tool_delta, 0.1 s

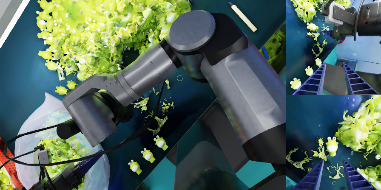R -179 693 -65, 0 100 0, -36 0 93, 46. L -238 564 -218, 64 49 59, 44 -86 24, 41. Camera 763, -19 98 -8, 98 19 0

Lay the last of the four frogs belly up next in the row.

R507500504500497497501 L523505476487506504499
